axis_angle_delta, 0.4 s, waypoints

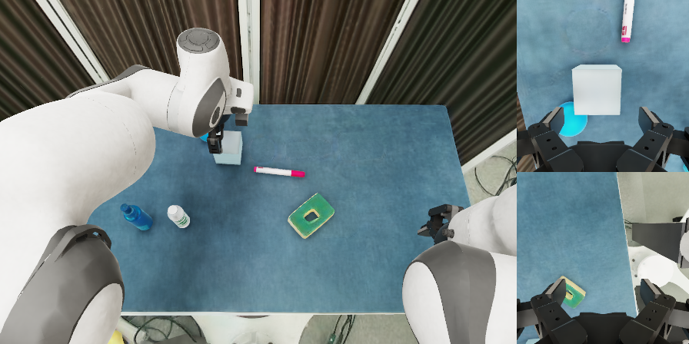R 331 -257 299, -1 2 -100, -100 4 1, 85. L 608 166 121, 0 1 -100, -100 -8 0, 85. Camera 216 -4 877, 37 7 -93, 15 -99 -2

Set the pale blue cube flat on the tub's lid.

left position: 0.8 -1.1 0.1; rotation: -0.97 -0.05 -0.24 0.5; gripper: 8.5
